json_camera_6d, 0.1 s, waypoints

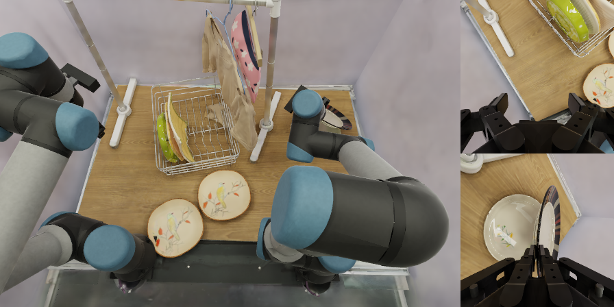R 314 -134 972, 39 -1 92, 56 -79 -25, 6. L -398 -74 754, -4 40 92, 86 49 -18, 85. Camera 981, -1 -47 -88
{"right": {"position": [0.314, -0.134, 0.972], "rotation": [-0.727, -0.614, 0.307, 0.563, -0.789, -0.246], "gripper": 0.006}, "left": {"position": [-0.398, -0.074, 0.754], "rotation": [0.516, -0.779, 0.356, 0.856, 0.486, -0.177], "gripper": 0.085}}

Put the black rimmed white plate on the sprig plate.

{"right": {"position": [0.311, -0.125, 0.983], "rotation": [-0.726, -0.615, 0.309, 0.563, -0.789, -0.248], "gripper": 0.000}, "left": {"position": [-0.398, -0.075, 0.754], "rotation": [0.516, -0.778, 0.360, 0.856, 0.487, -0.175], "gripper": 0.085}}
